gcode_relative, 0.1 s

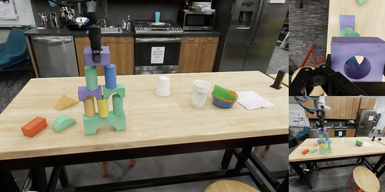R 501 -280 299, -1 2 -100, 95 32 0, 76. Camera -56 -476 487, 87 7 -50, 9 -100 3

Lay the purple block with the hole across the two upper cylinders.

G91 G1 X0.0 Y0.0 Z0.0 A0.0 B0.0 C0.0 S36.4
